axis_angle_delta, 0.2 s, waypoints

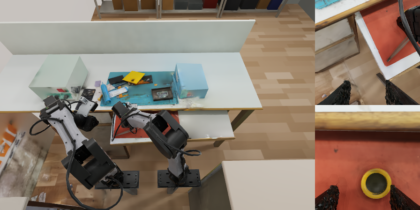R 301 92 26, 42 6 -90, 2 -100 -6, 56. L 234 257 166, 38 -28 -88, -43 -90 10, 39. Camera -125 -43 877, 53 -1 -85, -2 -100 0

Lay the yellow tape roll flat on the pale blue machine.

right position: 0.5 -1.0 -1.0; rotation: -0.98 -0.13 -0.13 3.6; gripper: 5.5
left position: 0.9 1.2 0.6; rotation: 0.67 -0.72 0.20 6.2; gripper: 4.0
